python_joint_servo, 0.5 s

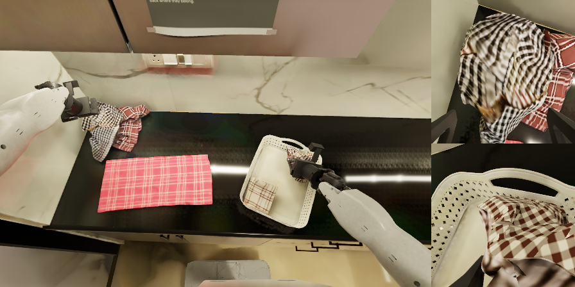R joints 8 -39 24 99 -67 -20 -23, 515 -254 89, 70 18 -69, -6 -95 -31, 38. L joints 51 57 -67 -57 95 45 -16, 698 580 183, 37 9 -92, 25 -97 1, 85. Torso joints -63. Base. Head 0 60. Camera 163 61 869, 50 0 -87, -1 -100 -1
right.servo_j([0.141, -0.682, 0.419, 1.727, -1.162, -0.352, -0.396])
right.gripper.move(0.038)
left.servo_j([0.884, 0.986, -1.177, -0.989, 1.652, 0.789, -0.279])
left.gripper.move(0.085)
torso.move(-0.063)
base.move(0.000, 0.000, 0.000)
head.move(0.000, 1.054)

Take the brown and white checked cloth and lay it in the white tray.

right.servo_j([0.144, -0.683, 0.420, 1.722, -1.171, -0.362, -0.408])
right.gripper.move(0.000)
left.servo_j([0.894, 0.987, -1.202, -0.987, 1.664, 0.783, -0.279])
left.gripper.move(0.086)
